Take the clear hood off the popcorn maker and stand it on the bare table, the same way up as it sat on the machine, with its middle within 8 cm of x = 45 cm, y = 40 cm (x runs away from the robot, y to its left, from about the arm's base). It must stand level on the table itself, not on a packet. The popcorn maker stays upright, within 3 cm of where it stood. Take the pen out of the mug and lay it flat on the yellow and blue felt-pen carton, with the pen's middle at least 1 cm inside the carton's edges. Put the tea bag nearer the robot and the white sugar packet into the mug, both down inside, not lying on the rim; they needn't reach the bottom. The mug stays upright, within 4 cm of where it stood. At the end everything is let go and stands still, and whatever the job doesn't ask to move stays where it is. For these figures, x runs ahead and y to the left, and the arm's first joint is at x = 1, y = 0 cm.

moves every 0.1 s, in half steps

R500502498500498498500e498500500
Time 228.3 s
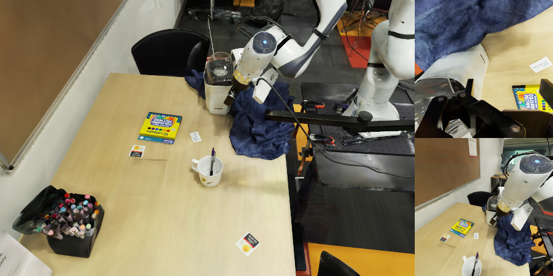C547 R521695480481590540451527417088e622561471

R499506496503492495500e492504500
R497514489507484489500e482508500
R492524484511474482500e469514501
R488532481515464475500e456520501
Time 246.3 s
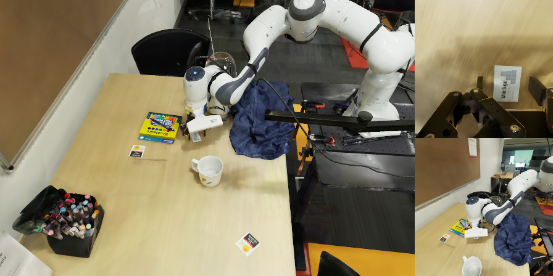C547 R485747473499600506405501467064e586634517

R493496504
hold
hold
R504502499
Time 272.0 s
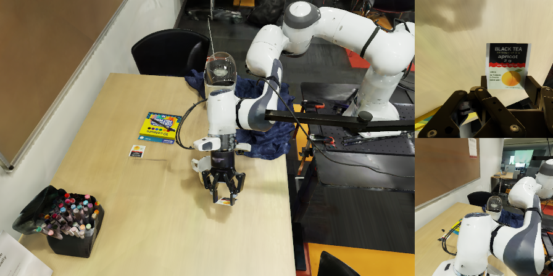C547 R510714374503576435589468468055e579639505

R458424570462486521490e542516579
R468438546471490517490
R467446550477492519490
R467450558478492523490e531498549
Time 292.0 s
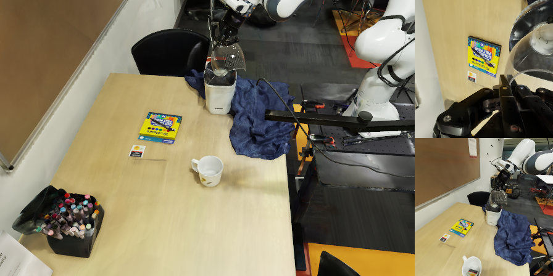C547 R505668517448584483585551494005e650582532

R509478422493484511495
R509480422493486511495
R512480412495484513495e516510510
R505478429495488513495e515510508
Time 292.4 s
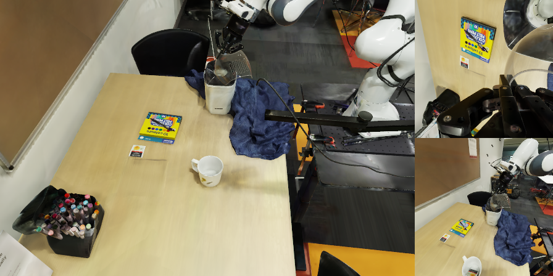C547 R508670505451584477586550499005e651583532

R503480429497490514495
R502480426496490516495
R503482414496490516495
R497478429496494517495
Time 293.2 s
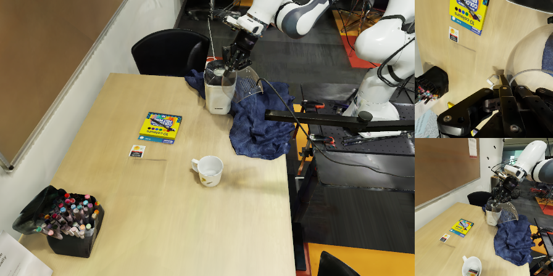C547 R515674482453583469586551508005e650582532

R490488425500496515495
R488492423500496515495
R490496415500496516495e459470465
R488494431500496515495e463474468
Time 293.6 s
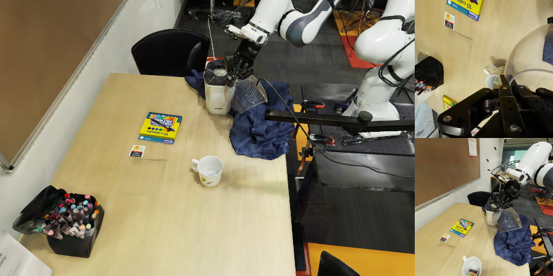C547 R517676471454583467585551511005e645579529

R487494427500496515495
R488494423498496516495
R489498413498494516495
R487496427499496514495
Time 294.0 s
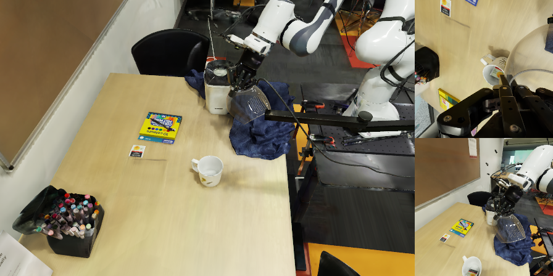C547 R519680460455582465584552514005e639577525

R488496423500496515495
R487496419500494515495
R492500409498494516495e439458415
R490494423499494514495
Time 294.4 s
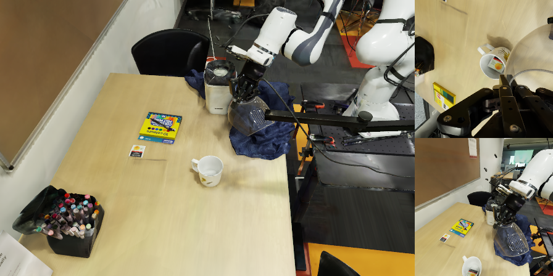C547 R521684449456582464583552517005e632573517

R491496421499494514495
R490494417497494514495
R490498407496492516495
R487490420499494514495
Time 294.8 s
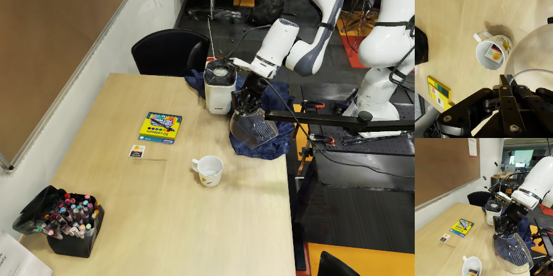C547 R523689438457582462583552520005e623570507

R485488418499492514495
R484486414498492516495
R487492404496492516495e460478371
R488486417495494513495
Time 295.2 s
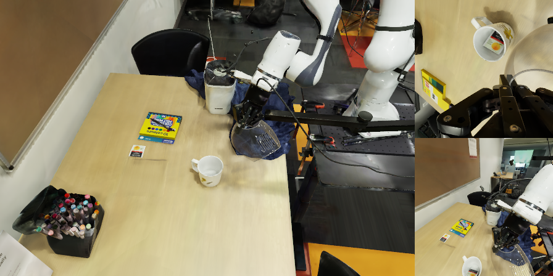C547 R523693427458582462582553523005e615568493

R489486411497492514495
R491490413497490514495
R492500407495488513495
R493498420495490513495
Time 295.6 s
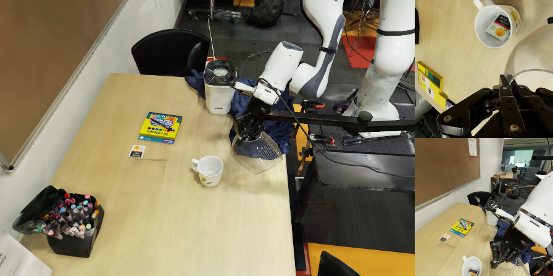C547 R524696416458582461580554526005e611567481

R494502416493490511496
R493510414493488511496
R493518403493486511496
R492516416491488510495
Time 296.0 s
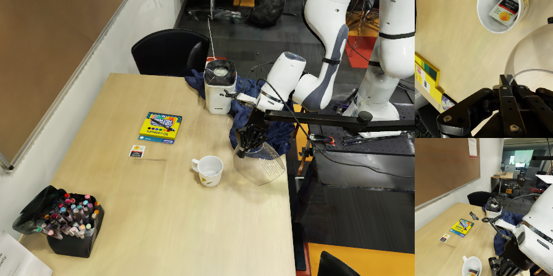C547 R525699405458582460578555530005e608569472

R493526412492488508496
R491534411492486508496
R489542404492486508496
R488536417492488508495
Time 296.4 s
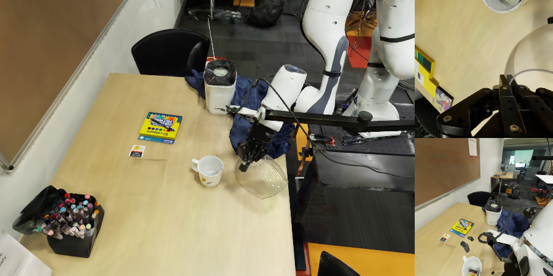C547 R526704393460581457576555535005e603573464

R488542417492486508496
R486550416492484508496
R485558412493484511496
R483548426492486508496
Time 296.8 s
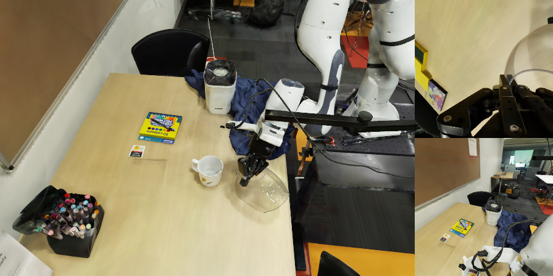C547 R526711385463581455573555539005e598578460

R486558433492486508496
R485560445492484508495
R482560454493484511496
R486556457493486511496
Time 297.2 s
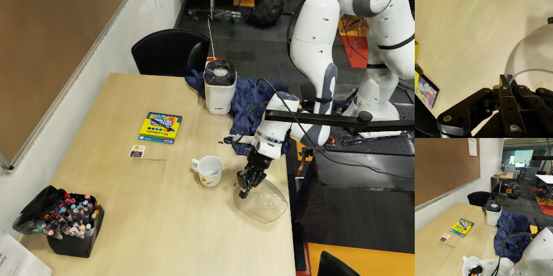C547 R526719380465581453571555544005e592585456

R487544460491488510496
R490536465492490508496
R491528471492492508496
R492524475492494508496
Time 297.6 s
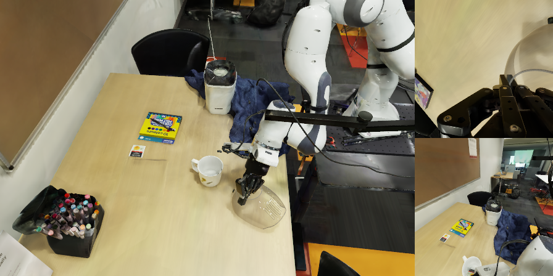C547 R525725378466581453569555546005e588591454

R493514478492494508496
R495514478492496508496
R495512478492496508496
R495514478492496508496
